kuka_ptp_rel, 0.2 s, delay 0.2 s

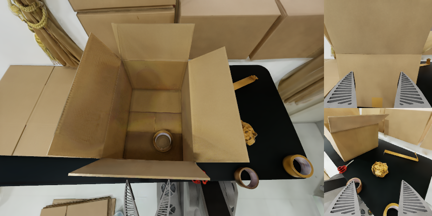R joints -132 -31 56 -142 28 -32 58, 310 -296 229, 56 55 -63, 71 -71 1, 119. L joints 147 -3 -9 -127 -9 -31 -11, 275 284 202, 99 1 -15, 1 -100 0, 120. Camera 321 238 698, 40 0 -91, 0 -100 0

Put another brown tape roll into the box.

R: PTP_REL {A1 -0.53, A2 0.53, A3 -1.33, A4 2.20, A5 -1.84, A6 0.79, A7 -1.06}
R: GRIP(120.0)
L: GRIP(119.7)
